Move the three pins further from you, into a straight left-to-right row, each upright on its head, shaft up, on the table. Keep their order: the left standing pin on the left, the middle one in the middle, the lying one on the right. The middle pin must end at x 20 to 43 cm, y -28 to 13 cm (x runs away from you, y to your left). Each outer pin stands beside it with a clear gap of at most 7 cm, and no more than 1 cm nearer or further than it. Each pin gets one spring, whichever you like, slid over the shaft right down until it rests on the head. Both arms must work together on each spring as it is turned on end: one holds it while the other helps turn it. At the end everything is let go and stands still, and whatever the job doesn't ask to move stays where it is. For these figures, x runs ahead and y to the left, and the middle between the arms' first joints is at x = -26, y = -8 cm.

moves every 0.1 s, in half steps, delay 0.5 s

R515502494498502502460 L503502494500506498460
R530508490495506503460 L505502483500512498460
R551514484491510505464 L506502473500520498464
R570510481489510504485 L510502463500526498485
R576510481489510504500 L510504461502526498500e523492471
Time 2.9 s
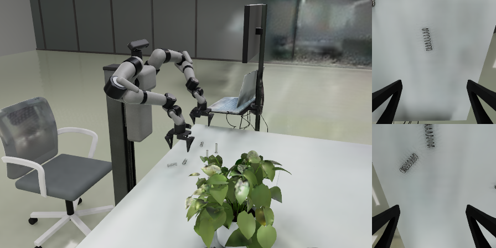C520 R494679640499600498593500463090e427591610 L525678731498600502406498533089e494590799

R550504492494506501500 L506502473500516498500e516488476
R550506494494506501500 L509496469498518498500
R557510485491510505500 L513498466501524496500
R574514477487512506500 L514502462503528496500
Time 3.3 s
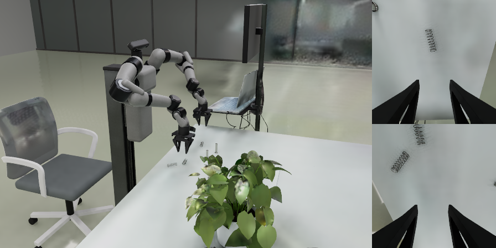C520 R501682636494600493590503456039e434594611 L528678727501600504410499543039e496590797

R556508493491506503500 L503504470500520498500
R556510493491506503500 L505504470500520498500
R559518487491510505500 L507506469502524498500
R570522479487514506500 L510506463502528498500
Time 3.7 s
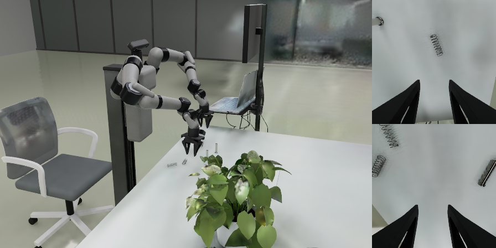C520 R512684632490599488587502450039e445598614 L531679723504600505416500554039e499589793

R547514497493508505500 L505502470500520498500
R542526501493504503500 L507504467502524498500
R543544495493506503500 L512506459503532496500
R533540493493506503500 L510504463503528496500
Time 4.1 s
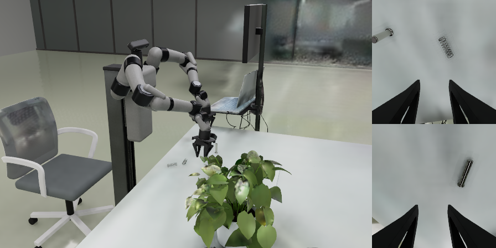C520 R524686627486597481583501444039e457601619 L533680718507600507425501566039e501590790

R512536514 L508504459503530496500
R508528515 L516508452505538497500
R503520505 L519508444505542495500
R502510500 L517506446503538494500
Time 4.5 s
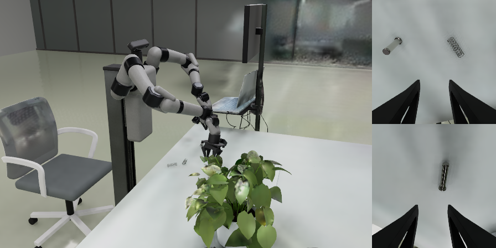C520 R533690623482595475578498438039e466605626 L536681712511599507437502578039e504591786

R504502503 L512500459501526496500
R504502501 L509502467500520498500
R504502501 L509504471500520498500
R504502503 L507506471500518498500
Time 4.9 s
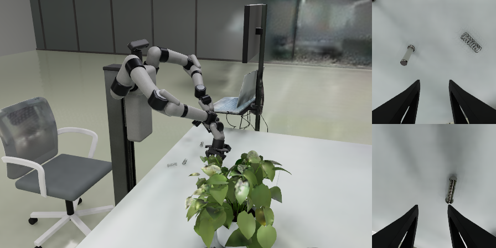C520 R535696624480595476578500437039e470609630 L540683705515599508457500590039e508593780

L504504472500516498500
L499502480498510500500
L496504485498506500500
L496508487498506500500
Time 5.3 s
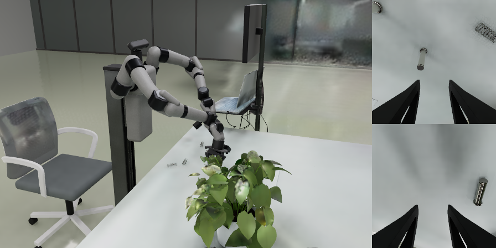C520 R535696624480595476578500438039e470610630 L543684700519598507471499596039e510595776

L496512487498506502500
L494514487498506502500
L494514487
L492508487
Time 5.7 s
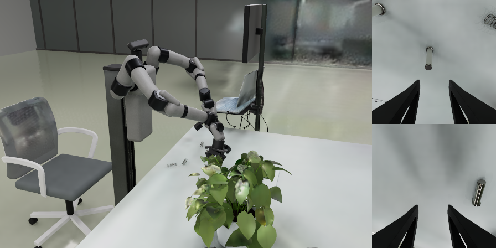C520 R535696625481595476578500438039e470610630 L544685697521598507477498597039e511596773

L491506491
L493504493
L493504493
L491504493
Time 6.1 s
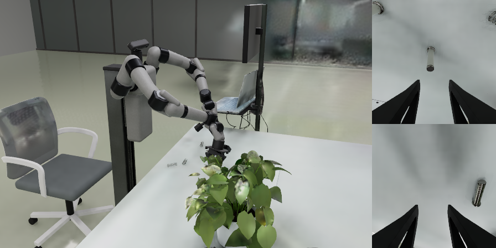C520 R535696625481595476578500438039e470610630 L545687696522597506479498598039e511597773

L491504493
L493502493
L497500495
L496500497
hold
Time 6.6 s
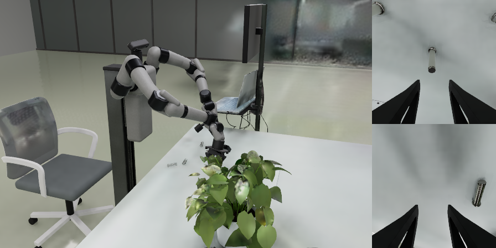C520 R535696625481595476578500438039e470610630 L545688696522597506479499598039e512597772

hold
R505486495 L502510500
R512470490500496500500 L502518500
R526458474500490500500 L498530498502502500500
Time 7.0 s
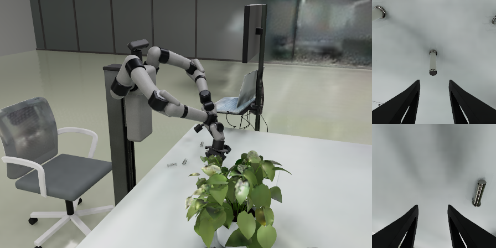C520 R535696625481595476578500438039e470609630 L544688696521598505480499598039e512598772

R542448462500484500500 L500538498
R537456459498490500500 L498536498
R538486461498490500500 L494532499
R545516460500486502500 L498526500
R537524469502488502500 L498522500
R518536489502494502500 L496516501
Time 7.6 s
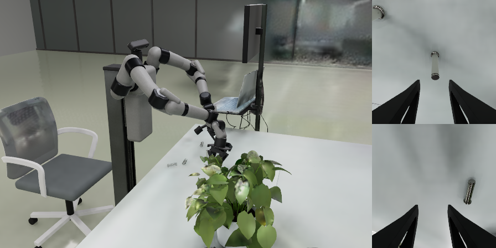C520 R540691621483595475583500445039e471607631 L545692695522597505481499598039e512600771

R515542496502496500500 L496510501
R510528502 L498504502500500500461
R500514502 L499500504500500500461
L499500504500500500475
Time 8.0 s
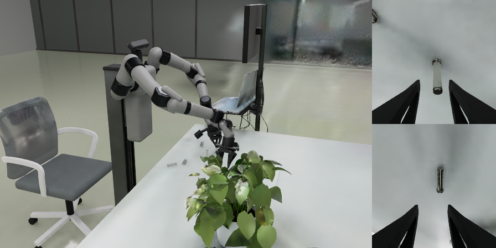C520 R548690611485595472587500451039e474607634 L545697694522597505481499598039e513604769

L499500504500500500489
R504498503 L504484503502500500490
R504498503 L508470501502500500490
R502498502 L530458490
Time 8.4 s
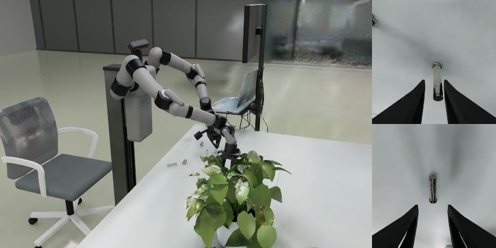C520 R550696611485595473588500452039e477610637 L545698694522598505481499598012e513604769

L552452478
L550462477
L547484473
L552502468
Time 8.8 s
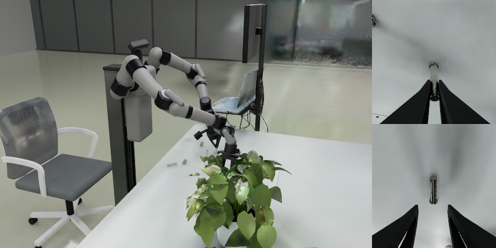C520 R550696612485595472588500453039e477611637 L544697694521598505482499598011e513604768

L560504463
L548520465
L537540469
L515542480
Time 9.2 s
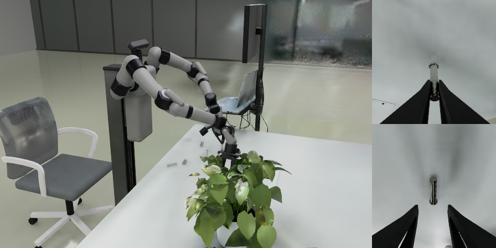C520 R550696612485595472588500453039e477611637 L554691690522597505483499598011e514603764

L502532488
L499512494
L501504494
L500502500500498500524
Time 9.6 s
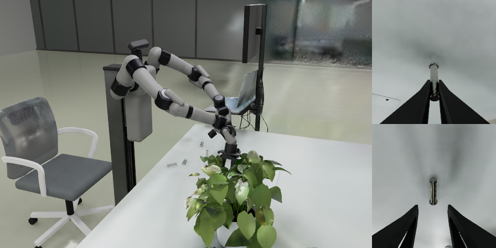C520 R550695612485595473588500453039e477611637 L565694684522597506482498598011e516607756

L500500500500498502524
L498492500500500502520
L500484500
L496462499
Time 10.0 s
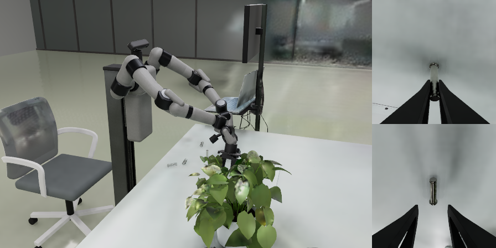C520 R550695612485595473588500453039e477611637 L566698683522597505482498598011e516610752

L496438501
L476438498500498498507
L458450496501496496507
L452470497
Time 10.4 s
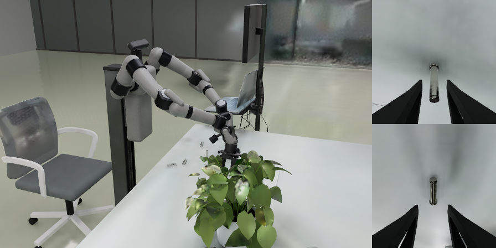C520 R550695612485595472588500453039e477611637 L565698682521598505482499598033e516609753

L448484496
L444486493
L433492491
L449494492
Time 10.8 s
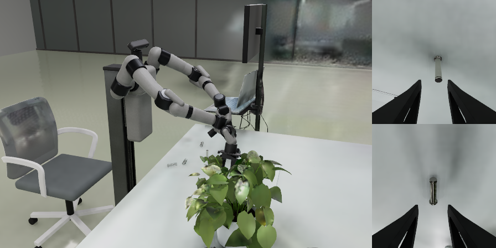C520 R550695612485595472588500453039e477611637 L560687679522598503482501598039e516605756

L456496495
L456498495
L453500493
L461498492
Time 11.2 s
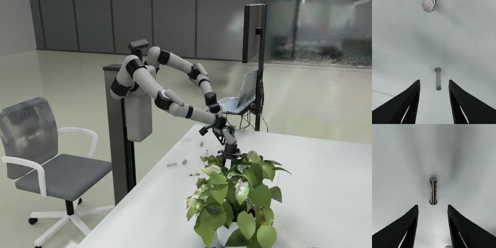C520 R550695612485595472588500453039e477611637 L547685676522598504482500598039e515603758

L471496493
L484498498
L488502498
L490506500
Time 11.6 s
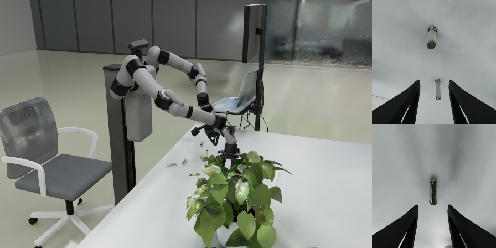C520 R550695612485595472588500453039e477611637 L538685675521598504481500598039e515603758

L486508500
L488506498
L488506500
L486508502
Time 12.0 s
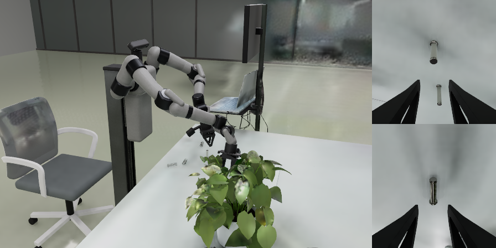C520 R550695612485595472588500453040e477611637 L534685673521598504481500598039e515603757

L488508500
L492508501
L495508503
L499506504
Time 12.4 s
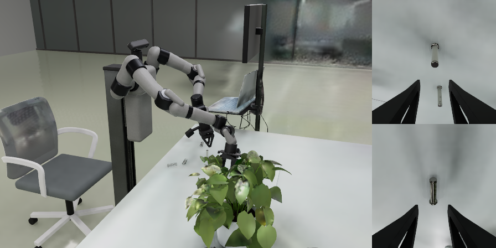C520 R550695612485595472588500453040e477611637 L532686673522597504481500598039e515604756

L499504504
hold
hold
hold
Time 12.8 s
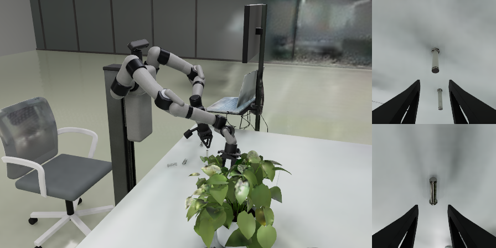C520 R550695612485595472588500453040e477611637 L530687672522598504482500598039e515604756

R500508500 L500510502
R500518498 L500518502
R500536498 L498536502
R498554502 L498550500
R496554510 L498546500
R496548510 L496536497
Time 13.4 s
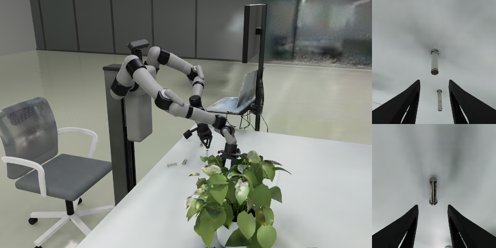C520 R550695612485595472588500453040e477611638 L530688672522598504482500598039e515605755

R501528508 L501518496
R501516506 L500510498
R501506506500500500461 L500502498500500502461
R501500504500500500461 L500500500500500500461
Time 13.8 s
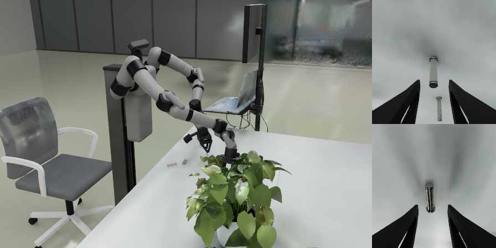C520 R550703610485595472588500452040e479614640 L530696673521598505481499598039e515609754

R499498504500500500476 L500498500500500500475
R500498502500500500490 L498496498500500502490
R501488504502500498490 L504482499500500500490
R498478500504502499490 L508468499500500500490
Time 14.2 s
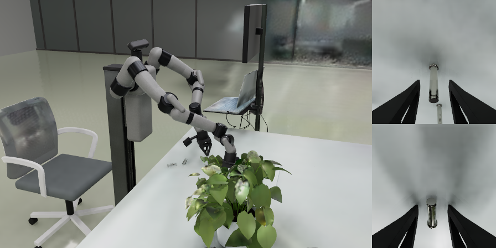C520 R550706611485595472588500452025e480617643 L530699673522598505481499598025e515611753

R500464502513502492490 L537454494
R501452504522502487490 L569448488
R500456498523502485490 L587464487
R497466493520504487490 L579484488
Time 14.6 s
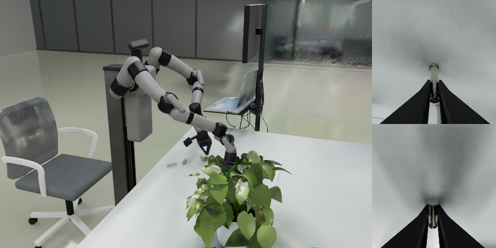C520 R550706612486595473588500453011e479616641 L530699673521598505481499598011e515610753

R498474502522502489490 L570496483
R502482502515500492490 L541496482
R501482506516500488490 L541508484
R502476514525500486490 L549520481
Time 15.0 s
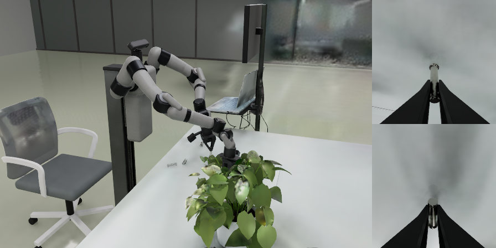C520 R551699614493599486588500453011e474613633 L540691671522597505481499598011e515607752

R501476508522500487490 L553518482
R499482508525502486490 L532526489
R500486526533500483490 L514536486
R500492536535500481490 L502528486
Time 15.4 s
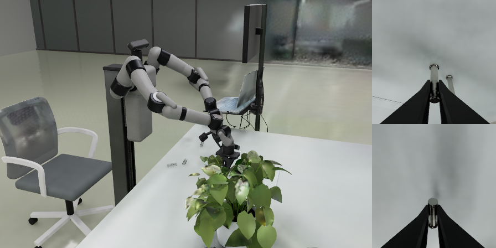C520 R551695615500600499588499452011e468611626 L551691669521598506482498598011e516608747

R498500536535500481490 L501514494
R497506542535500481490 L503500496498500500524
R497506544537500482490 L502496498500500500524
R499504544537500482490 L502490498500500502520
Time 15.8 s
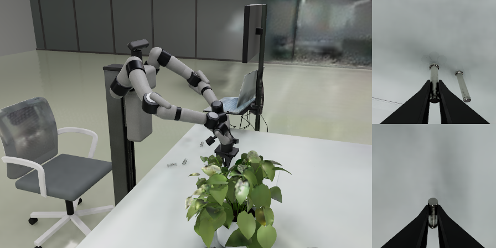C520 R552690620512598519588499452011e461612621 L559697667522597506481498598011e515611742

R501504543535500481490 L500484498
R499504544535500481490 L500462502500498500500
R501502547537500482490 L501442508500496500500
R501502545537502482490 L496440528498482500500
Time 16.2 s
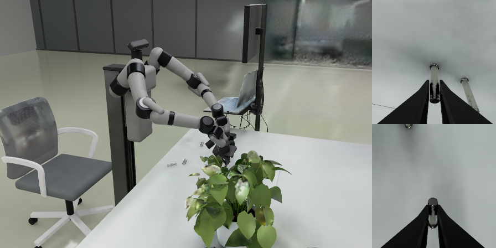C520 R552689628525587542587499451011e455617618 L559699666521597506481498598030e515613740

R501504545535502481490 L488452551498472502500
R501508545535500481490 L477478571499466504500
R503510545535500481490 L474492579497462504500
R500510528524500490490 L483498558499474504500
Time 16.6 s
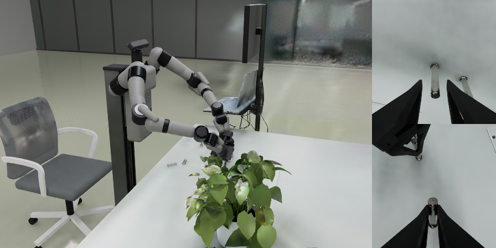C520 R553688637536570562587499451011e450624617 L558693665520598505481499598033e515610743

R498516528524500490490 L481498554499474504500
R502518527526500486490 L475494559495466503500
R502514525522500489490 L476498553497476504500
R496522524515498496490 L481502556497474504500
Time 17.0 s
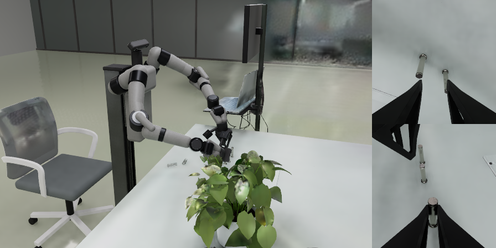C520 R554689644545548576587498450011e448633620 L553687675517598506460502592033e516606753

R500518516511498494490 L475498559495466503500
R503512509507500495490 L474502551497474504500
R503506509 L475506555499474504500
R499504506 L470502560495468505500
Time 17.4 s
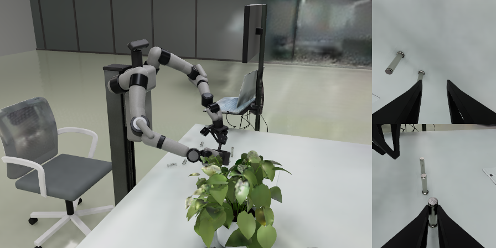C520 R554692648548533581586500449011e448640624 L547687685513599507445502583033e515604762

L474502553497476506500
L477504557499474504500
L471500558497466504500
L474502551497474506500
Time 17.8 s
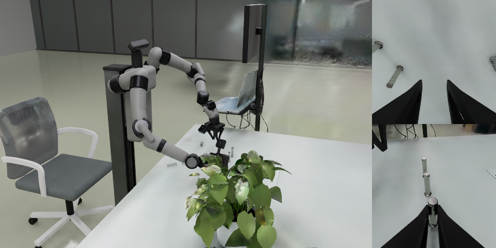C520 R554694650549528583586500449011e450643627 L543686694511599506429503571033e513603770

L476504553497474506500
L470500560495466503500
L476500549497474504500
L480508548499476504500
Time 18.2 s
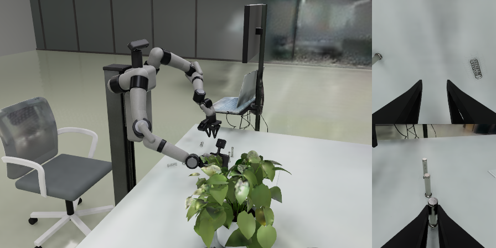C520 R554694650549527583586500449011e450644628 L537686704507600505417503555033e510602778

L481508542496474501500
L479512545497474504500
L487512532499484504500
L495512519500490502500
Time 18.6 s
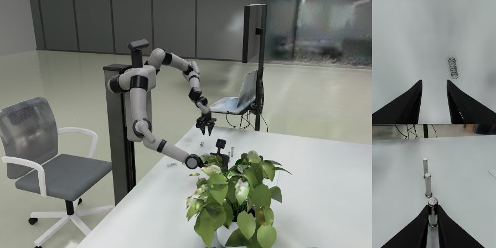C520 R554694650549527583586500450011e450644628 L531687714502600504408500539033e506603785

L498514512498490500500
L494518515500490500500
L494516515500492502500e498498502
L496512512500494502500e500492500
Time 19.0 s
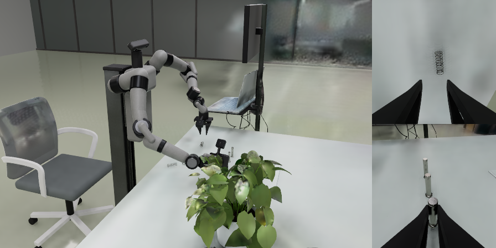C520 R554694650549527583586500450011e450644628 L527689721499600502403499526033e503605791

L504506511500494498500
L503504507
L499506506
L501510506
